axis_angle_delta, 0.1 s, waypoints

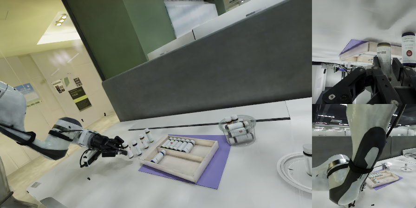R 528 228 64, 23 -83 -51, 96 27 -1, 22. Camera 160 -340 374, 75 61 -24, 51 -78 -38

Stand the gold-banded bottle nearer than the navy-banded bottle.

position: -0.1 0.0 -0.6; rotation: 0.07 -0.35 -0.93 0.5; gripper: 0.0
